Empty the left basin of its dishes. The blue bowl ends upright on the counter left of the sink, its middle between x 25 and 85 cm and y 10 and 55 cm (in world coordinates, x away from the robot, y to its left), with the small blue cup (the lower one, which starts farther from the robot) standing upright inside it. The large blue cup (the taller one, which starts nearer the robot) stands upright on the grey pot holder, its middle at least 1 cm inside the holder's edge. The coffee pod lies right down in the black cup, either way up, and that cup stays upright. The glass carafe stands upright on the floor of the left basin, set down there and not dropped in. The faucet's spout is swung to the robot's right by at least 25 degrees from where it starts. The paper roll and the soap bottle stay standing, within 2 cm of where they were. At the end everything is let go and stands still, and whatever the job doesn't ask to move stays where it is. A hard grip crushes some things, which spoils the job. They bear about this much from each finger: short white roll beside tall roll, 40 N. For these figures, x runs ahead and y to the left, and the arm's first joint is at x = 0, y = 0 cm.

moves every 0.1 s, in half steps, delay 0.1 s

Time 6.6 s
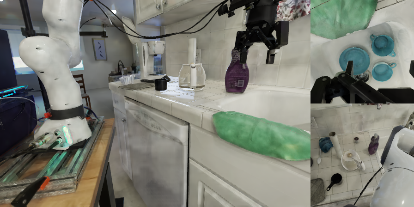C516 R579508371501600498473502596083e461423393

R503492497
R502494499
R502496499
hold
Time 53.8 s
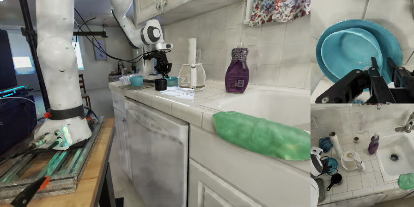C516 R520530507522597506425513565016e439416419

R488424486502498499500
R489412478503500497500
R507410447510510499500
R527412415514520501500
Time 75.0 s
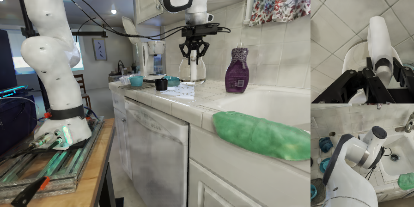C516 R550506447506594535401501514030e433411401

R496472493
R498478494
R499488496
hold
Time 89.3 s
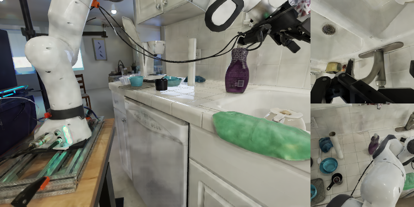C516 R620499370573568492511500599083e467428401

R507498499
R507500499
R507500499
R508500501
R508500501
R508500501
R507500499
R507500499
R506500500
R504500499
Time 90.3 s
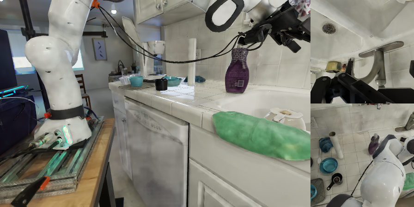C516 R620498370574567491511500599083e467428401

hold
hold
hold
hold
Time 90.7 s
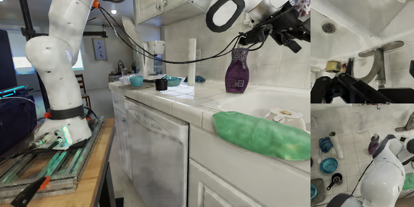C516 R621498370574567491511501599083e467429401

hold
hold
hold
hold
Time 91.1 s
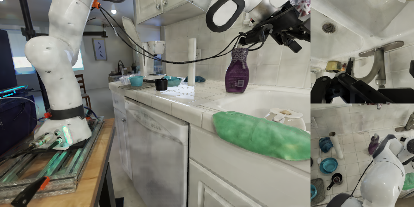C516 R621498370574567491511501599083e467429401

done
